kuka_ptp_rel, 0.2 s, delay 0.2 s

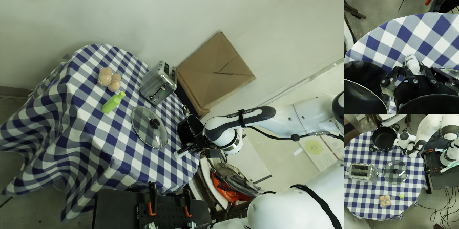R joints -16 17 -4 -149 1 166 -36, 409 -149 37, 0 -1 -100, -26 97 -1, 38. Camera 7 538 493, 63 -65 -43, -17 -66 73

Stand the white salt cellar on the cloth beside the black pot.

PTP_REL {A1 0.32, A2 -1.46, A3 -0.33, A4 -0.46, A5 -0.33, A6 -0.86, A7 0.31}
GRIP(85.8)
